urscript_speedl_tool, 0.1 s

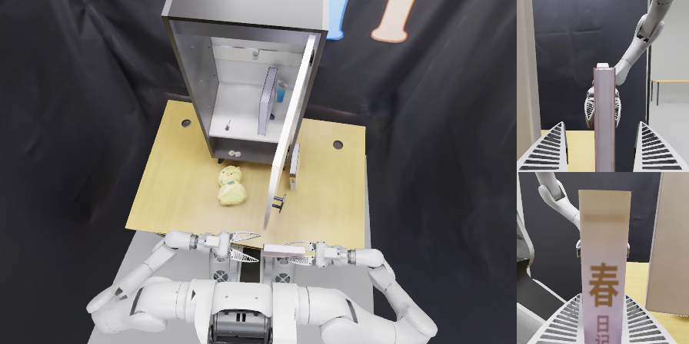R 136 1200 113, -97 22 10, 10 0 100, 48. L 5 1165 126, 100 4 -9, -9 1 -100, 89. Camera 1420, 1 93 37, 100 -1 0

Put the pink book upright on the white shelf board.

speedl(in_tool([0.000, 0.000, 0.000, 0.00, 0.00, 0.00]), a=5) # right
rq_move(245) # right
speedl(in_tool([-0.002, -0.001, 0.120, 0.00, 0.00, 0.00]), a=5) # left
rq_move(64) # left
